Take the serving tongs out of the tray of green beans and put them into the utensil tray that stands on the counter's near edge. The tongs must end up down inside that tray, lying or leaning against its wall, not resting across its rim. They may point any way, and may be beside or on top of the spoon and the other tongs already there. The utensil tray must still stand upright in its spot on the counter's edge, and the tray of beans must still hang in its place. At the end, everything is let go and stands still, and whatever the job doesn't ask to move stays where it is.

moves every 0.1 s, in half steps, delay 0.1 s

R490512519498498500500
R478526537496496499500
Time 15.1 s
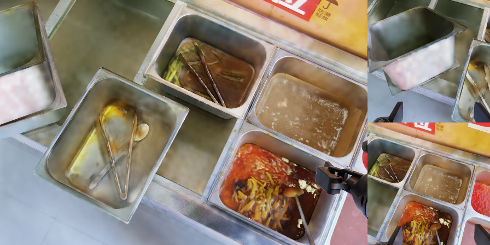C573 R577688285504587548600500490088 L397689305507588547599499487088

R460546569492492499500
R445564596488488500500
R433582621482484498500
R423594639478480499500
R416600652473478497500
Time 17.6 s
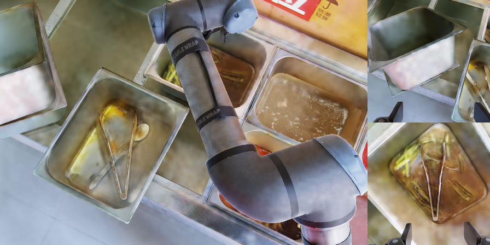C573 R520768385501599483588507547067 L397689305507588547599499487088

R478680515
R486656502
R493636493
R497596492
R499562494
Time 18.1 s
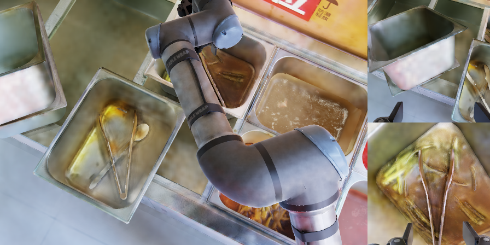C573 R517793388501598482588507548064 L397689305507588547599499487088

R500536496
R500518498
R500510498
R500506498
R500504500
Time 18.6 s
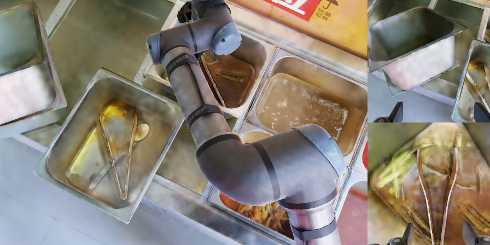C573 R517799387501598482588507548064 L397689305507588547599499487088

hold
hold
hold
hold
hold
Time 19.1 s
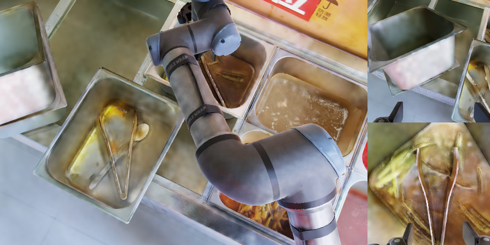C573 R517799387502598482588507548064 L397689305507588547599499487088

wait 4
R505522493
R511544489
R512576482498498500500
R515602478
R513608478
R509608479
R508590481
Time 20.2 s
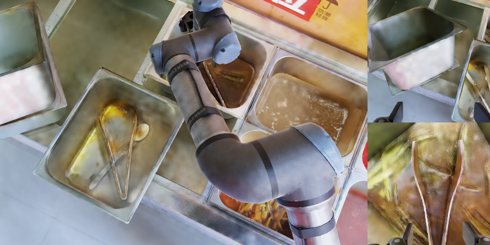C573 R518810385502598482587507548064 L397689305507588547599499487088

R504574485
R503550490500498500460
R503532494500498500460
R501518496500500500460
R501510496
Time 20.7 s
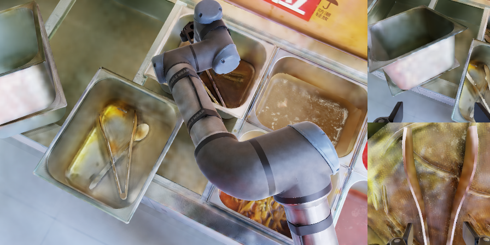C573 R519820383502598482587508549059 L397689305507588547599499487088

R502506498500500500460
R500506498500500500463
R500504498500500500476
R500502498500500500476
R500502498500500500482
